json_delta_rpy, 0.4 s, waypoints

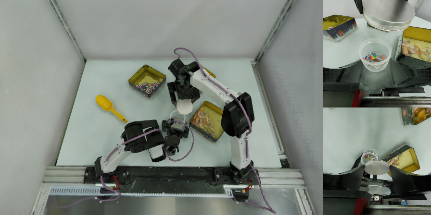R 334 -65 140, 22 4 -97, 22 -98 1, 83. L 278 -38 23, 97 -23 -8, -24 -97 -1, 87. Camera -179 13 951, 51 3 -86, 2 -100 -3

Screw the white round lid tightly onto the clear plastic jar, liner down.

{"right": {"position": {"x": 0.7, "y": 0.5, "z": 0.1}, "rotation": {"roll": 0.1, "pitch": -0.2, "yaw": 0.0}, "grip": 0.76}, "left": {"position": {"x": 7.8, "y": 2.3, "z": -2.4}, "rotation": {"roll": -0.1, "pitch": 0.2, "yaw": 0.9}, "grip": 1.00}}
